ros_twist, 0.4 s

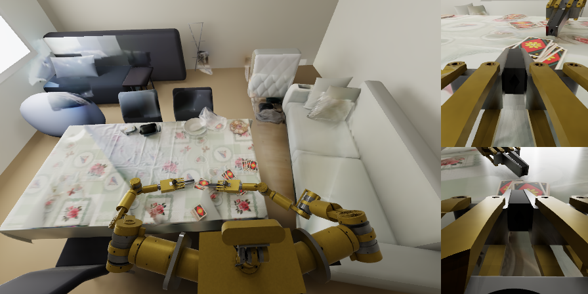R 456 144 28, 24 91 -34, 96 -27 -4, 0. L 501 278 19, 25 -95 -21, -97 -25 -2, 0. Camera -111 80 1201, 62 -2 -79, -4 -100 -1

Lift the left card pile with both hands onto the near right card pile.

right_twist: {linear: {x: 0.000, y: -0.001, z: -0.008}, angular: {x: 0.00, y: 0.00, z: 0.00}}
right_gripper: {position: 0.000}
left_twist: {linear: {x: 0.000, y: 0.000, z: -0.009}, angular: {x: 0.00, y: 0.00, z: 0.00}}
left_gripper: {position: 0.000}
